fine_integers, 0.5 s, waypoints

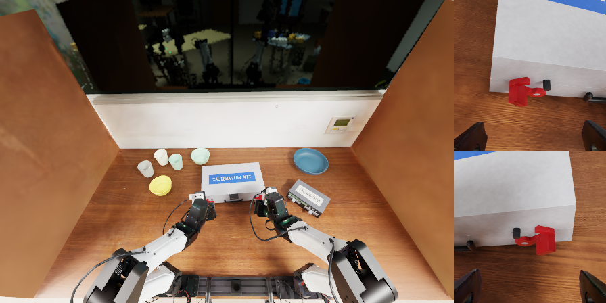R 321 -128 83, 73 20 -65, 8 -97 -21, 65. L 300 138 83, 76 -14 -64, 7 -95 29, 65. Camera -75 20 878, 68 2 -74, 1 -100 -2
32094,-12774,8332,-26661,180,-11705,6478,30023,13808,8289,26342,2722,11929,6537

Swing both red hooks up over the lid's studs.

34740,-12450,5580,-25914,623,-11250,6520,32577,13518,5424,26380,2698,11843,6454
